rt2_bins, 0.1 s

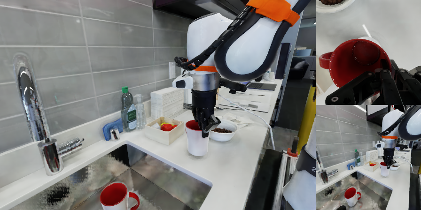R 298 7 112, 1 -17 -99, -86 50 -9, 7. Camera 100 446 372, 64 -70 -32, -74 -67 -4

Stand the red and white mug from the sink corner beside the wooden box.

0 128 128 126 128 128 128 255
